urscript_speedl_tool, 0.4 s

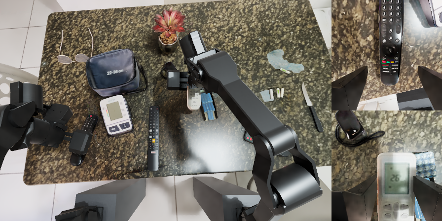R 83 570 262, -2 95 31, 100 3 -1, 38. L -312 552 65, 0 100 -2, 98 -1 -22, 65. Camera 655, -2 96 28, 100 2 0

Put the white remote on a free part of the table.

speedl(in_tool([-0.239, 0.040, -0.093, -0.02, -0.08, -0.03]), a=5) # right
rq_move(176) # right
speedl(in_tool([0.000, 0.000, 0.000, 0.00, 0.00, 0.00]), a=5) # left
rq_move(60) # left
